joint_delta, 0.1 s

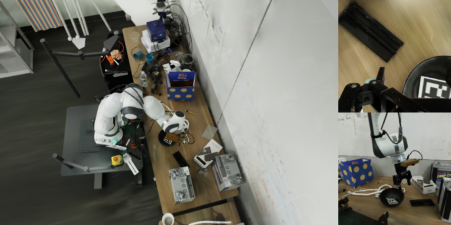R joints -9 27 2 -132 -39 149 -40, 467 -96 126, -13 -29 -95, -93 38 1, 84. Camera 378 -762 1980, 3 46 -89, 100 -8 0

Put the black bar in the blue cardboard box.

R488503479481405570419501
